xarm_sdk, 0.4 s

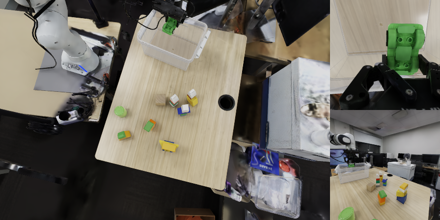R 494 175 146, -2 1 -100, -94 35 2, 61. Camera 531 -458 876, -3 22 -98, 99 12 0
arm.set_servo_cartesian([493.8, 175.5, 146.3, 178.7, 0.3, -110.7])
arm.set_gripper_position(586)

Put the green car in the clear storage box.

arm.set_servo_cartesian([511.0, 173.7, 78.6, 180.0, -0.5, -107.5])
arm.set_gripper_position(199)
